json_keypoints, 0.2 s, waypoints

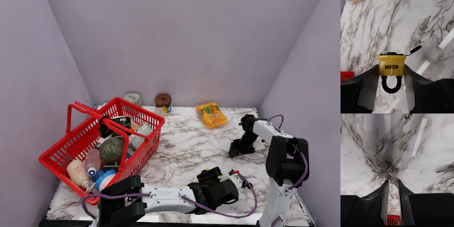R 394 -301 30, -2 3 -100, -99 -14 2, 17. L 241 -137 100, 78 -35 -51, -62 -54 -57, 44. Camera -79 30 826, 70 1 -72, 2 -100 1
{"right": {"points": [396.4, -305.2, 149.5, 412.3, -298.8, 29.3, 375.6, -304.0, 29.8]}, "left": {"points": [147.5, -94.2, 160.9, 221.8, -153.9, 81.4, 261.1, -119.7, 118.0]}}

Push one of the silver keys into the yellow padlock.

{"right": {"points": [380.2, -298.2, 139.4, 387.8, -292.6, 19.3, 366.1, -296.2, 19.8]}, "left": {"points": [147.4, -94.0, 161.1, 226.1, -149.9, 85.5, 256.8, -123.2, 114.2]}}
